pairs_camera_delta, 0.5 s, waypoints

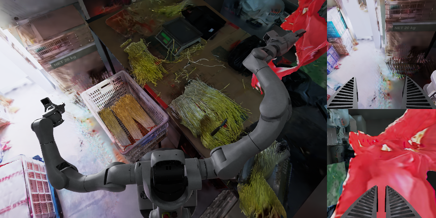R 744 -407 916, 83 -48 28, 5 -44 -90, 16. L -734 -10 1158, -50 -16 85, 77 -53 36, 101. Camera 1179, -1 -46 -89

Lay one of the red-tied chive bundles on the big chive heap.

R: grip=-3 | L: position x=+142 y=-110 z=+78 rotation rx=+8.2 ry=+15.7 rz=-0.3 grip=+1
